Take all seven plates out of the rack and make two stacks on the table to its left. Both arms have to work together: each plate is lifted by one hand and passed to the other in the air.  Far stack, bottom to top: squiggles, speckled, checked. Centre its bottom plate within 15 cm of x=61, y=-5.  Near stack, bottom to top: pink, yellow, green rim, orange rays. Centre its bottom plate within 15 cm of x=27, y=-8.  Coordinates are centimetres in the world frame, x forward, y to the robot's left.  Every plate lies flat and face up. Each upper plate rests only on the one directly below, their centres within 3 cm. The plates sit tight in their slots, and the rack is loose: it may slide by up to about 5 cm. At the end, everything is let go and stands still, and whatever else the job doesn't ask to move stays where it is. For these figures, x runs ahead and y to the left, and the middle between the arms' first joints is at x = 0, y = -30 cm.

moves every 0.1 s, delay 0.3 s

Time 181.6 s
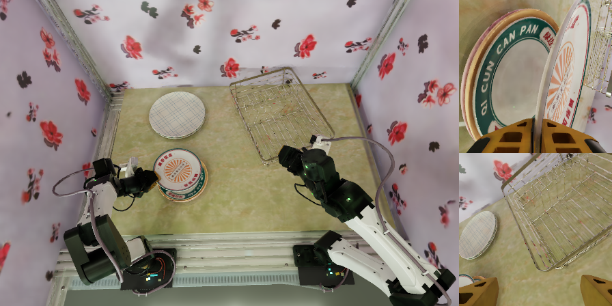C562 R546680347481551584588546492059 L434722343565560547551420531004

L501501498
hold
hold
hold
hold
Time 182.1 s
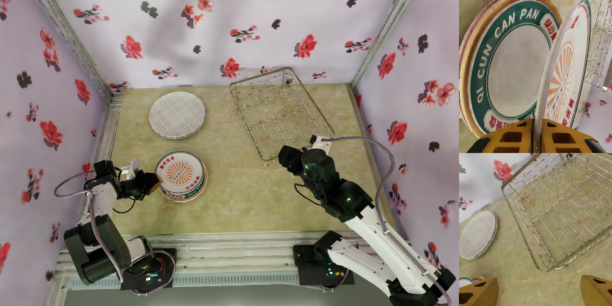C562 R546680347481551584588546492059 L436722341568558544548419533004

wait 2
L500505501
L500509501
L501512501500499501497
L500512503
L500511506503498502497
L499511508503498502497
L498509508503498502497
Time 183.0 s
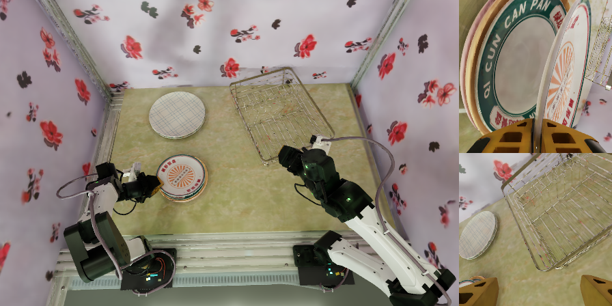C562 R546680347481551584588546492059 L436725340569559542547419535004

L498507508503498502497
L499507508503499503497
L500507507502499502497
L500507507502499502497
L500508507502498502497
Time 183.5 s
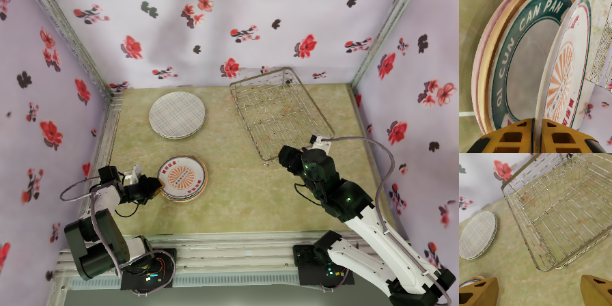C562 R546680347481551584588546492059 L436729340568558544547419535004

L499506506502499503497
L499503506502499503497
L498501507502499503497
L498501506502499503497
L499501506
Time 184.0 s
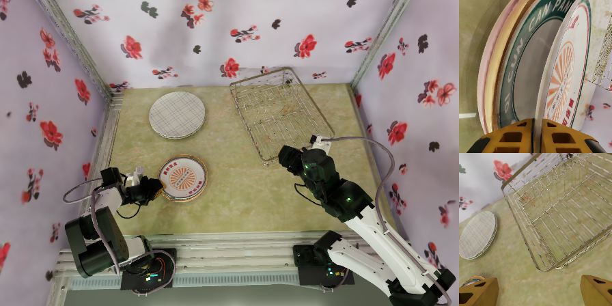C562 R546680347481551584588546492059 L437732340568558545547419535004

L499501505
L499501504
L498501503
L498500502
hold
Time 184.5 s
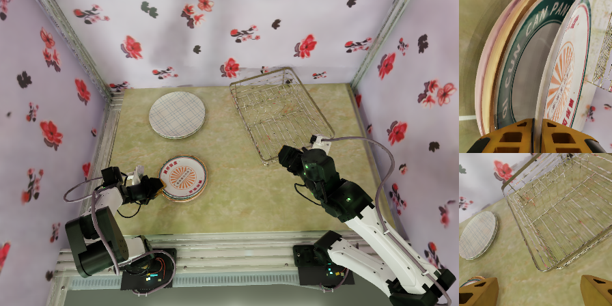C562 R546680348481551584588546492059 L437732341567558546547419534004

hold
hold
L500499501500500500514
L500499501500500500512
L499499501500500500509
hold
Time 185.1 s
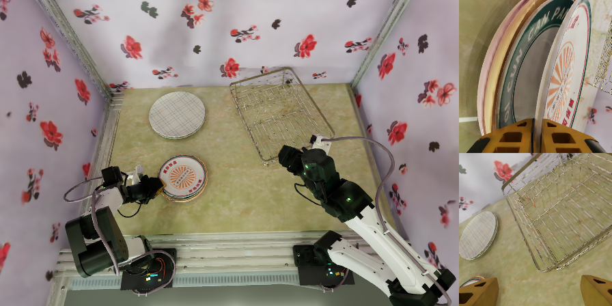C562 R546680348481551584588546492059 L437732341566559546548419534005

hold
hold
L500499500497500505500
L500499501494500509500
L499500501492500512500
L497501500490499513500
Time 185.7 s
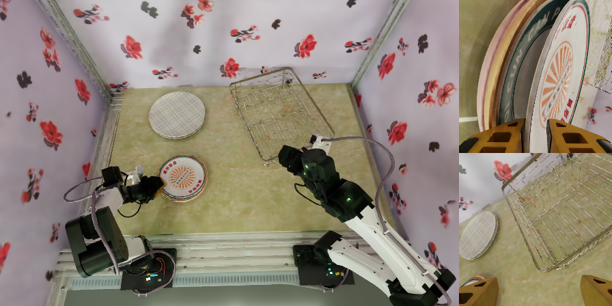C562 R546680348481551584588546492059 L437732341566559546548419534015

L496503498488498514500
L496504496487498515500
L493502495490498511500
L490501493493497507500
L487501491496497504500
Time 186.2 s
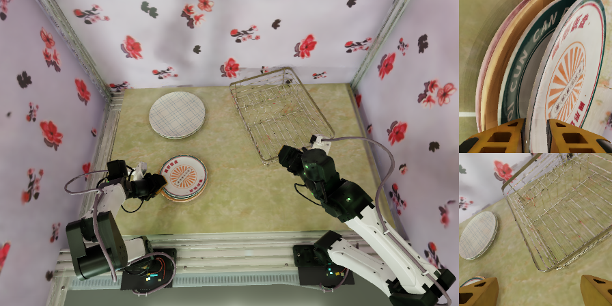C562 R546680348481551584588546492059 L437732342558571540560430539015

L487500491497498503500
L484499490
L483500487
L483495487
L485491487
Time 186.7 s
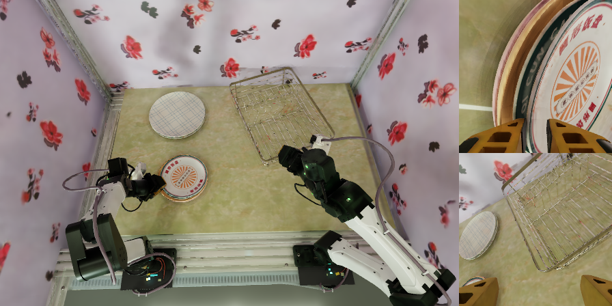C562 R546680348481551584588546492059 L435733340553577536563436545015

L486484486
L486478485
L488472485499503499500
L491468486498503498500
L494464486498504497500
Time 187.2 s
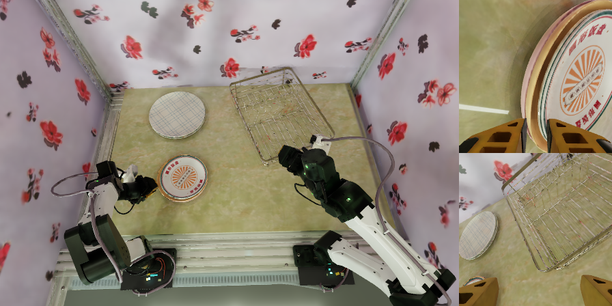C562 R546680348481551584588546492059 L429732338550578537564438545015

L496462485497503497500
L499460484497503497500
L502459483497503496500
L505459483496502496500
L508460484496502495500
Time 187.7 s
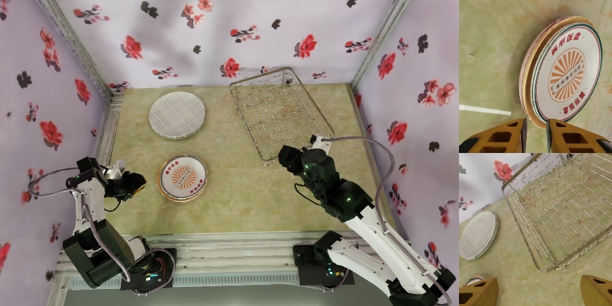C562 R546680348481551584588546492059 L422720337548578539565438544015

L511464486496501495500
L512469488496501495500
L512476490496501495500
L512482491496500495500
L510489492496500495500
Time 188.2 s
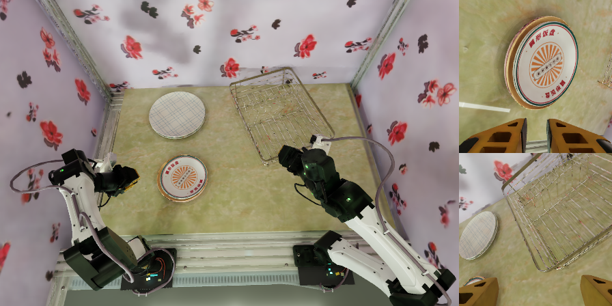C562 R546680348481551584588546492059 L421703335549578539566438542015

L509493492496500495500
L507494493497500496500
L506495494497500496500
L506495495498499497500
L506495495498499497500
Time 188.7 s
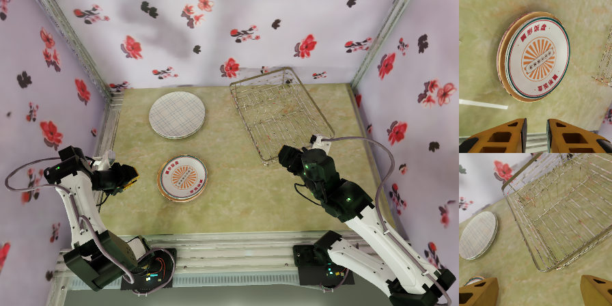C562 R546680348481551584588546492059 L422699334550578538565437542015

L505496496498500497500
L503497497
L502498498
hold
hold
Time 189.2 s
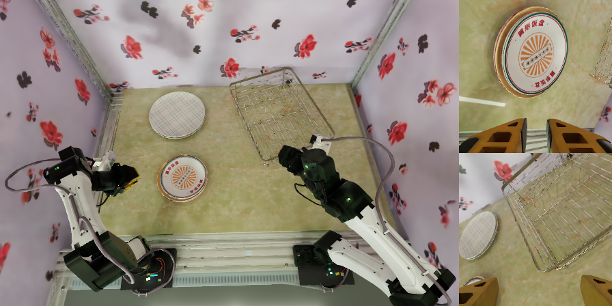C562 R546680348481551584588546492059 L423697333552577537564436543015

hold
hold
hold
hold
hold
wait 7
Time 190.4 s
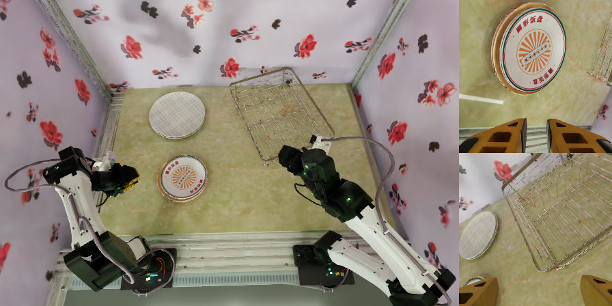C562 R546680348481551584588546492059 L424697333553577536563436544015

hold
hold
hold
hold
hold
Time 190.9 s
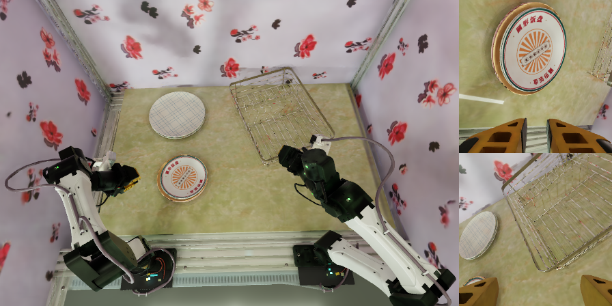C562 R546680348481551584588546492059 L424697333553577536563436544015

hold
hold
hold
hold
hold
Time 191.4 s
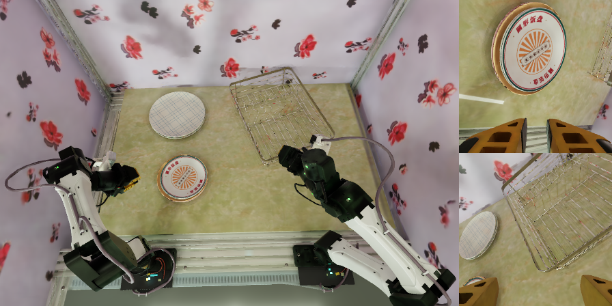C562 R546680348481551584588546492059 L424697333553577536563436544015

done
